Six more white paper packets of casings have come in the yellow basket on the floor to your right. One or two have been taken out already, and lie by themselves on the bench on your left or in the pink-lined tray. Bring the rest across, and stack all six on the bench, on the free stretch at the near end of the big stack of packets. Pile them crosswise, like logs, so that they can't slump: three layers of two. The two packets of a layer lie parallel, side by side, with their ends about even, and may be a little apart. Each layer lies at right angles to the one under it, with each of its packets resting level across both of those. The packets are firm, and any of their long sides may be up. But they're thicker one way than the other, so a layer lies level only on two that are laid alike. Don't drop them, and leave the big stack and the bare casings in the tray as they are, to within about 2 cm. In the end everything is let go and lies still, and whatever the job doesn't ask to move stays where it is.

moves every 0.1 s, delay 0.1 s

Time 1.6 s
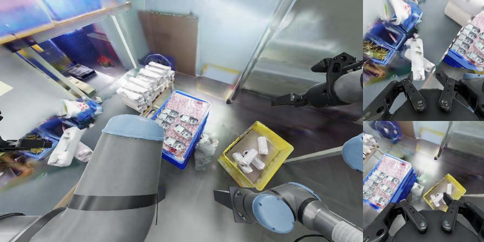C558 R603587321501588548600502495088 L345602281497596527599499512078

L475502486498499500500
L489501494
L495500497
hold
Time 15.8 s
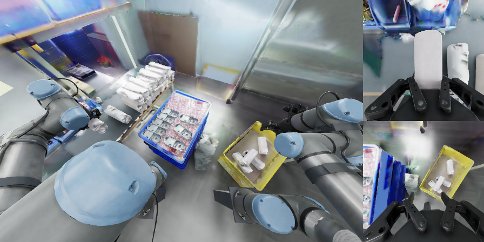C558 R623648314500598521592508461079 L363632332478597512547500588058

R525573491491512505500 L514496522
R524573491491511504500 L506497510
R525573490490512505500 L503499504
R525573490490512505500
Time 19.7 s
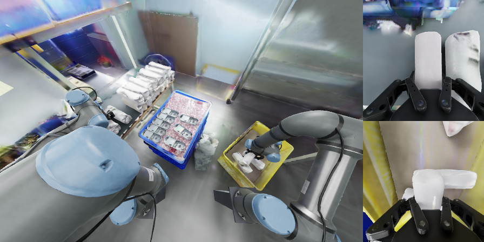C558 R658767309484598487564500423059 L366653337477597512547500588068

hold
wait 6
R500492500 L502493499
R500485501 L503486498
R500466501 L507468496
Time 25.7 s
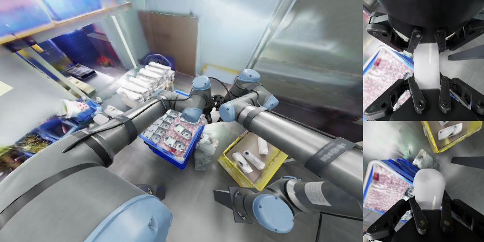C558 R553647344480598497515500401058 L539647342529596504515500401058

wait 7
R499500499500501500520
R499500499500501500520
R499500499500501500520
R500500500500500500514
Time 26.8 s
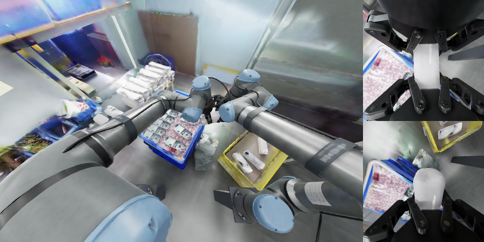C558 R553646344479598497515500401077 L539647342529596504515499401058

hold
hold
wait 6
R508500501 L492499499
R516500502 L485498498
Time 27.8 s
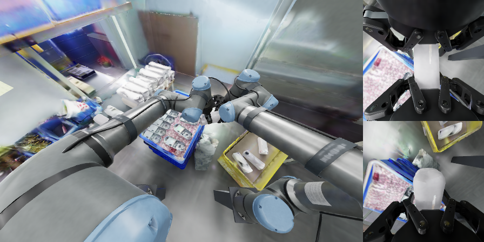C558 R553646344479598497515500401079 L539647342529596504515499401058

R534500505 L466496495
R545500506 L454494493
R560507507500498500500 L437490489500498500490
R567515506500495500500 L431487486500497500490
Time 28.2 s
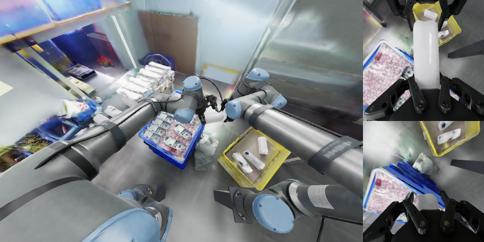C558 R568647346480598497515500401079 L524645340529596504515499401058

R569529503500491500500 L427482482501493500490
R565538499500487500500 L428480480501490500490
R562545497500485500500 L428477478500488500490
R562546497500485500500 L428477478500488500490
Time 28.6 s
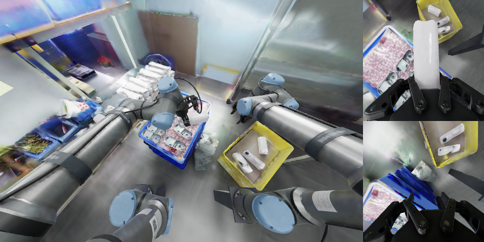C558 R592659347480598494529500404079 L498639333528596508526500403058

R562547496499485500500 L429477478500489500490
R561547496499485500500 L429478478500488500490
R562547496500485500500 L429478478500488500490
R562546498500485500500 L429477478500488500490
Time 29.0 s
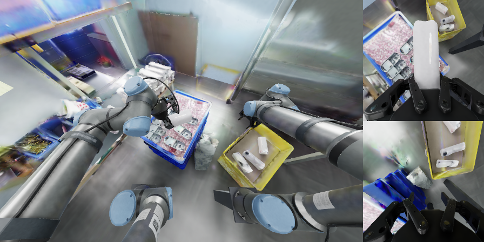C558 R614675345482598490546500411079 L472630326527596512540500408058

R562546497500485500500 L428478480500489500490
R562546497500485500500 L427479483500488500490
R562546496500485500500 L425481489500488500490
R562546497500485500500 L425482493500487500490
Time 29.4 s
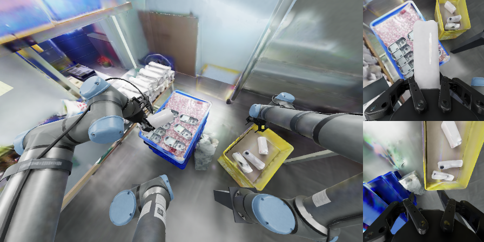C558 R633690344484598488560500420079 L449624320525596515552500414058

R561546497500485500500 L424486499500488500490
R562547497500485500500 L424487503500487500490
R562547497500485500500 L424492510500487500490
R562547497500485500500 L424493515500487500490
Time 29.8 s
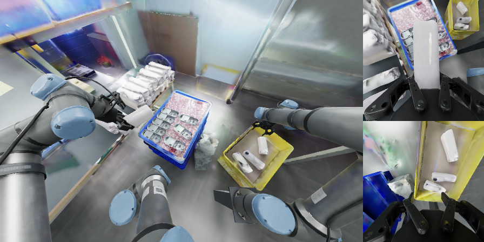C558 R658709343487598484575500434079 L419618320522596519566500425058

R562546497500485500500 L425497522500488500490
R562546497500485500500 L425498526500488500490
R562546497500485500500 L428502531500488500490
R562547496500485500500 L429503533500488500490
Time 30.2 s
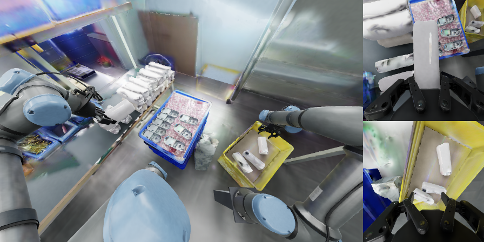C558 R681725341490598482586500449079 L392618329519596522577500436058

R561547496500485500500 L431505535500488500490
R561547496500485500500 L431505535500488500490
R553541497500487500500 L439505531500489500490
R547536497500488500500 L447504527500491500490
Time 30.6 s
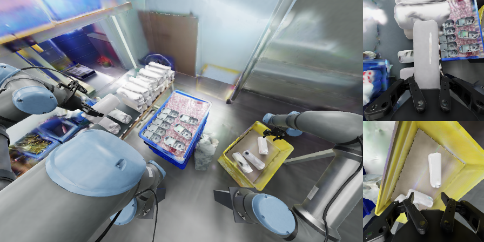C558 R700739340493598481593500464079 L371619340516596525585500447058

R532525497500492500500 L463503519500494500490
R523518498499494500500 L474502513500496500490
R509508498 L488501505
R504504499 L494500502
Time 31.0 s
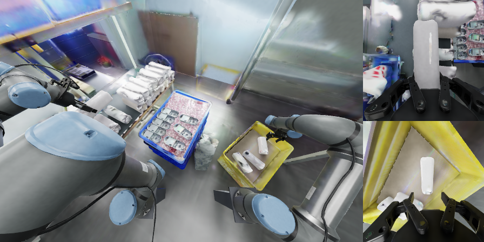C558 R711748340495598480596500473079 L358620347514596526588500453058

hold
hold
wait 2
R501507503 L499506500
R502514506 L500513500
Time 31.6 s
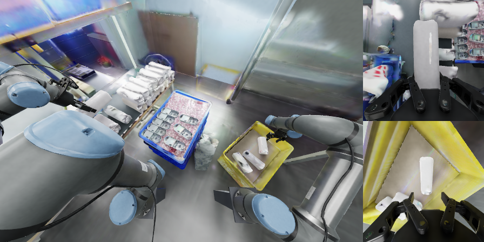C558 R712748339495598480597500474079 L357620347514596526588500453058

R504529513 L500524500
R505539517 L500529499
R505549518500499500500 L500526499
R504551515 L500520499
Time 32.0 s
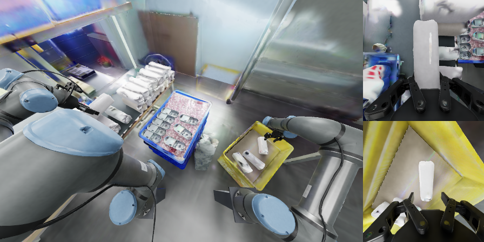C558 R714761344495598480597499474079 L357629347514596526589500454058

R502550510 L500515500
R501549505 L500515500
R499541501 L501509500500500500514
R499534500 L501505499500500500511
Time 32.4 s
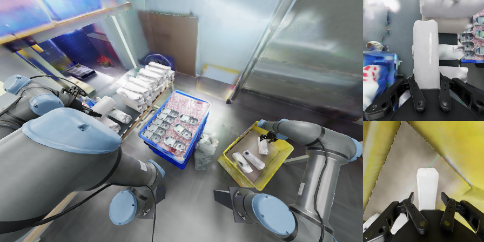C558 R714778347495598480597499475079 L357634347514596526589500454058

R499525500 L501501500500500500511
R499521501 L501500500500500500507
R499512501500500501460
R499505501500500501460
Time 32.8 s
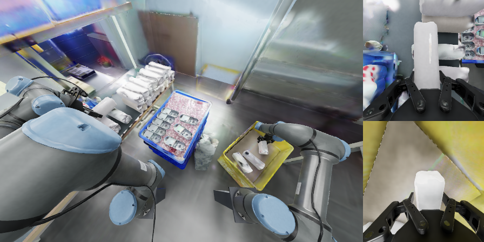C558 R714786347495598480597500475077 L357634347514596526589500454069

R499500500500500501460
R499501499500500500460
R499501499500500500460
R499501499500500500460
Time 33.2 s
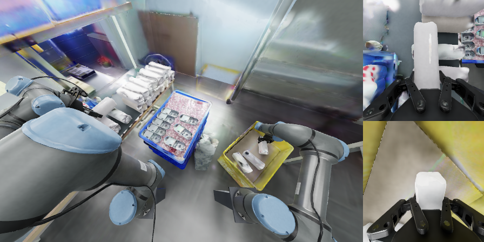C558 R714786347495598480597500475057 L357634347514596526589500454069

R499500499500500500460
hold
hold
hold
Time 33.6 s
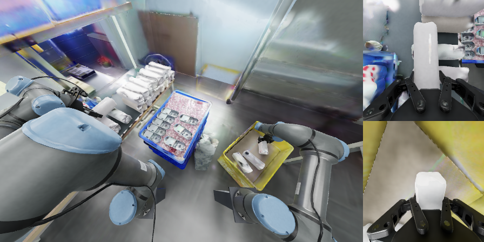C558 R714786347495598480597500475057 L357634347514596526589500454069

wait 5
R499493500 L499494498
R500485500 L498487496
R500466500 L495472493
R501453501 L493462490
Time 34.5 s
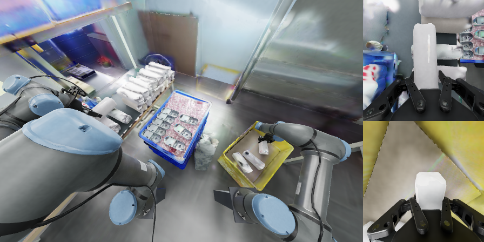C558 R714782347495598480597500475057 L357630346514596526589500454069

R500437501 L495448485
R500430501 L499441481
R493424501 L521451476500504501500
R487424501 L541465473500508501500
